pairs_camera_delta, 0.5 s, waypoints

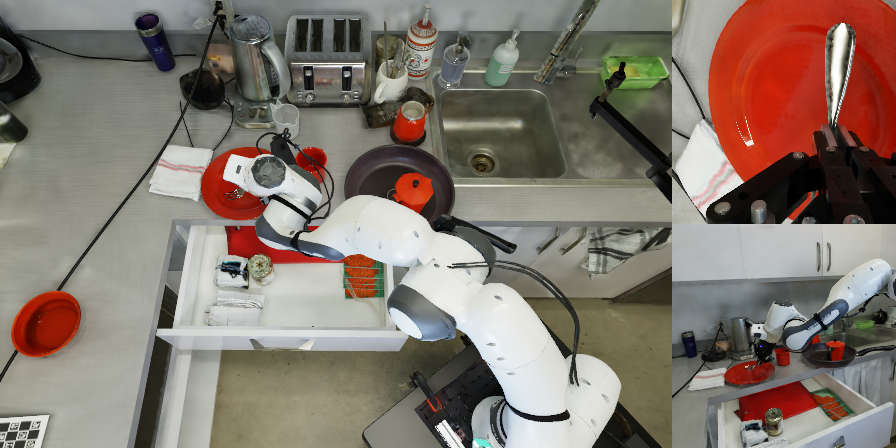R -229 -109 1214, -27 -1 96, 43 89 13, 6. Camera 1286, 0 -45 -89

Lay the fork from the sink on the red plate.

position x=-24 y=-14 z=+29 rotation rx=+2.1 ry=+0.1 rz=+1.3 grip=-6
